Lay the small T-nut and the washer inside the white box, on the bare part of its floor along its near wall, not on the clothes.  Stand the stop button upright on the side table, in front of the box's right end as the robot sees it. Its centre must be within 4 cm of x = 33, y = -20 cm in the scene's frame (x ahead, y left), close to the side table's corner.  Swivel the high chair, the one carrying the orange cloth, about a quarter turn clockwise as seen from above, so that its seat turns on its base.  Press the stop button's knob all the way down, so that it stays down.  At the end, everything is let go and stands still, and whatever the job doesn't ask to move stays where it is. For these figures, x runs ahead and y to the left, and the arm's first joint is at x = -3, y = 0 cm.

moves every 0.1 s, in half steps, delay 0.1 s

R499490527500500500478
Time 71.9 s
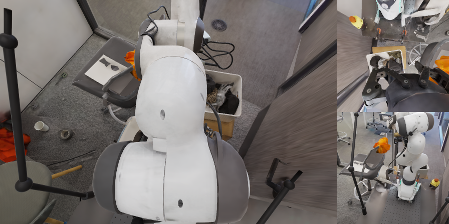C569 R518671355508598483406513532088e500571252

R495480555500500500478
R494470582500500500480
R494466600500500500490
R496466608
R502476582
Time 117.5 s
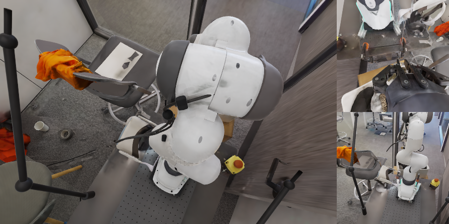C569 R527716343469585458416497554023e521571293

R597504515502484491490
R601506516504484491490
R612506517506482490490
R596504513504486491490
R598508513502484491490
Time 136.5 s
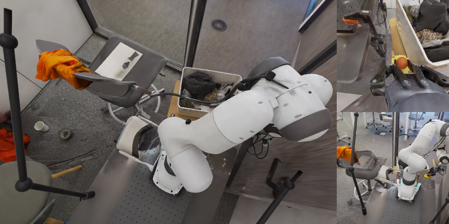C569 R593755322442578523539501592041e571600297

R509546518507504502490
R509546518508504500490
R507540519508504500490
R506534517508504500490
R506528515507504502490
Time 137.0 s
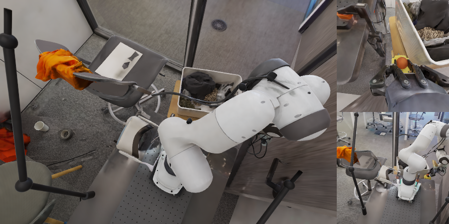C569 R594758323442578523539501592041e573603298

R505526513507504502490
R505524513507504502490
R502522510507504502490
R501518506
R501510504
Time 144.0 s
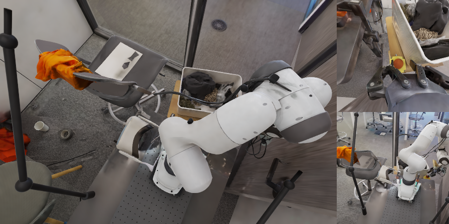C569 R596753326444578529541495591060e570599296

R500354535477500475500
R498378548473500466500
R501408551471500458500
R504430550470500456500
R508446539471502460500
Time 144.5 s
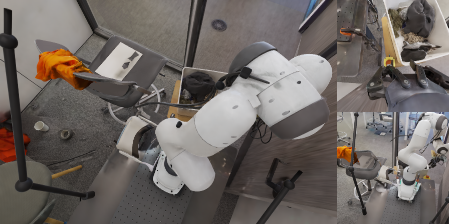C569 R599732337463591519540497592060e552583295

R512456530475502465500
R509470512482504478500
R508482498488504486500
R507490486492504494500
R508494482493502498500
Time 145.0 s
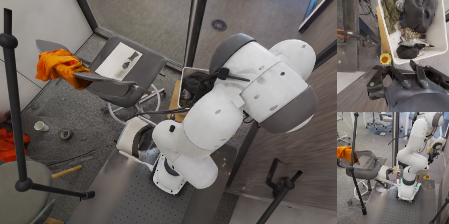C569 R600727343477597512540498592060e544578295

R506494484493502498500
R505494488495502497500
R503494495
R500494498
R498496500
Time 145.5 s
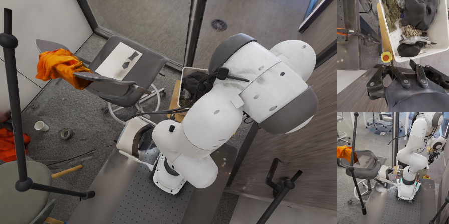C569 R601727341478597510541500591060e543578295

hold
hold
hold
hold
hold
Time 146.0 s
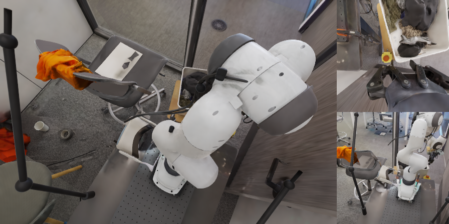C569 R601726341478597510541500591060e542577295

hold
hold
hold
hold
hold
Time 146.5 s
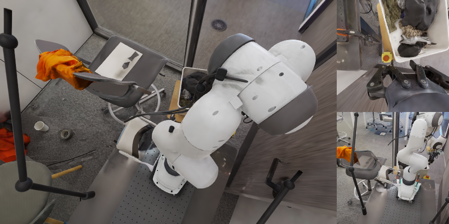C569 R601726341478597510541500591060e542577295

hold
hold
hold
hold
hold
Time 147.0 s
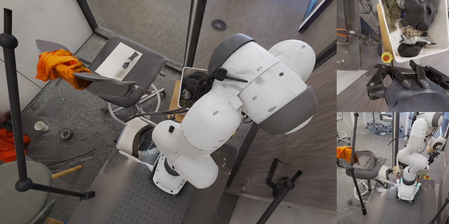C569 R601726341478597510541500591060e542577295

done
